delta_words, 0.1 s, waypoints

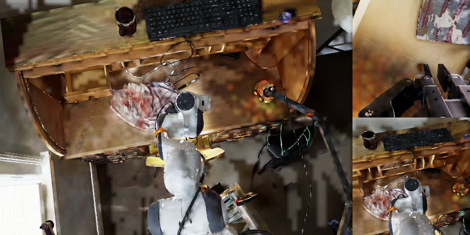R 80 1273 350, 14 97 22, -70 -6 71, 17. Camera 1385, 0 98 22, 100 0 0

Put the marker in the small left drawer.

R left 20 down 30 away 80 tipnear 2 cw 6 tipleft 1 open 12
